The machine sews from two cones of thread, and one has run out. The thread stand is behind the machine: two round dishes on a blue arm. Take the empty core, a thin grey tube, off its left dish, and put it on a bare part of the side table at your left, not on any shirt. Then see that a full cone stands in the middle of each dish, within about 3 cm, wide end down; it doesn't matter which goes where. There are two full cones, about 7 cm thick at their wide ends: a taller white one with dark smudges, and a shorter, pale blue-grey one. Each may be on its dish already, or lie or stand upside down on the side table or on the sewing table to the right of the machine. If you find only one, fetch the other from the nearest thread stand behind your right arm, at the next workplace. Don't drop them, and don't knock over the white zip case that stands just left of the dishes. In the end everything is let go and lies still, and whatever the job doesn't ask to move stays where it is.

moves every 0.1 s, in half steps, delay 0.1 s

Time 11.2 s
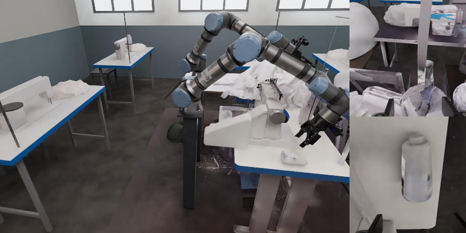C528 R654667488453588511477500403087 L704596586583556498499499400064

R500516496500500504500 L507504482498498496500
R500514496 L505504482
R500514496500498504500 L505504484500500496500
R500512496 L505504486
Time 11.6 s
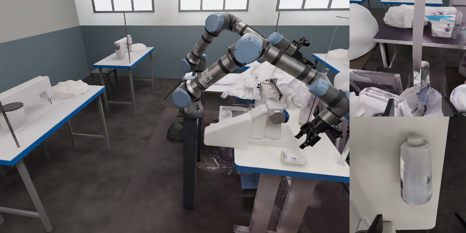C528 R653669488452587512477500403087 L705597584584555499500498400064

R500510496 L505504488500500496500
R500510496 L503502488
R500508498 L504502490
R500508498 L504502490
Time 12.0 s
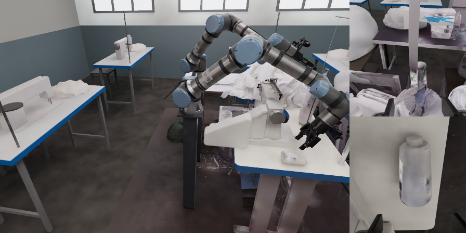C528 R653670487451586511477500403087 L706597583584554498500498400064

R500508498502500502500 L504502490500498498500
R500508498 L504502490
R500508498 L504504490
R498508498 L502504492500498498500
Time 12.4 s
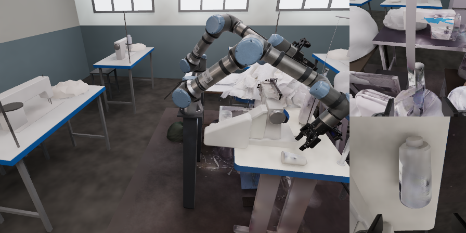C528 R653670487450586511477500403087 L706597582585553499500498400064

R498508498 L502504492
R500508498500500502500 L502504492498500496500
R500508498 L504502492
R500508498 L504502490
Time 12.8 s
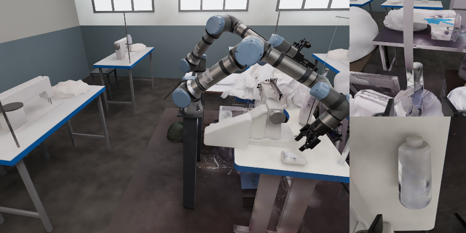C528 R653671487450586512477500403087 L706598581585552499500498400064

R500506498 L504502492
R500504498 L502502494
L502502496
hold
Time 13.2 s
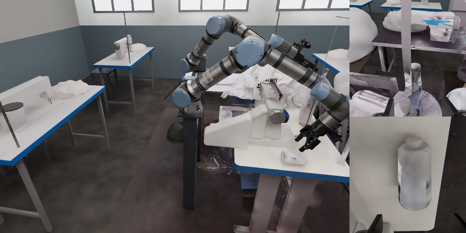C528 R653672487450586512478500403087 L706598580586552499500497400064

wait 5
R502512500500498500500 L508506502
R504524500 L518512501
R506534500500496500500 L528518503500500502500
R508542500 L536522504
R506540502500494500500 L534522504
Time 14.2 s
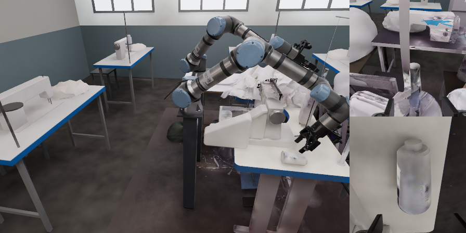C528 R653674487449585511478500402087 L708599580586551499500497400064

R506542502 L536524502
R504542502 L536524502
R502544502 L538522502
R500544502 L536522500
